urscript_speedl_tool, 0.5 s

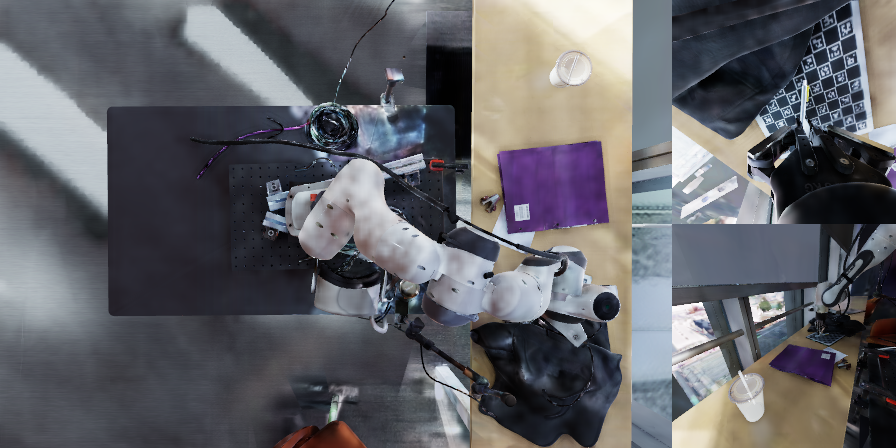R 639 1977 -169, 1 100 0, -76 1 65, 8. Camera 2005, 0 100 1, 100 0 0

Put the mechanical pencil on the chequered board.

speedl(in_tool([0.000, -0.003, 0.001, 0.01, 0.00, -0.01]), a=5)
rq_move(245)
